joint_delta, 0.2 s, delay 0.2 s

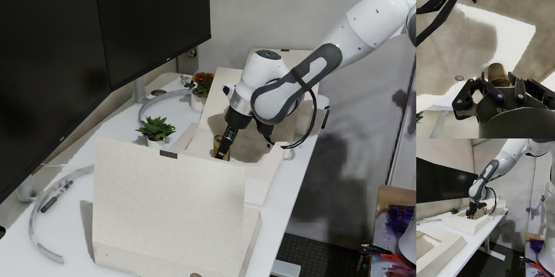R joints 9 7 -11 -132 11 160 -16, 609 -20 28, 35 4 -94, -10 99 0, 69. Camera 242 1088 745, 30 -81 -50, -94 -35 1

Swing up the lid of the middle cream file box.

R498489501496502495497499
